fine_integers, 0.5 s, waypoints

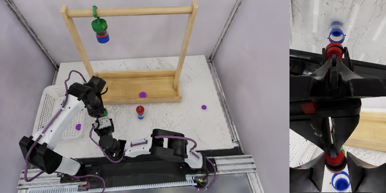R 242 175 168, 96 28 0, 28 -96 -9, 40. L 250 179 192, 22 5 -97, 24 -97 0, 7. Camera -105 -36 965, 50 -2 -87, -6 -100 -1
24177,17464,16792,-20437,-1963,-20200,3959,24984,17906,19190,-30751,-3727,-3494,701

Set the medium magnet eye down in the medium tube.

24152,16896,14408,-21309,-2962,-20369,0,24316,18965,21437,-30660,-3571,-3772,0
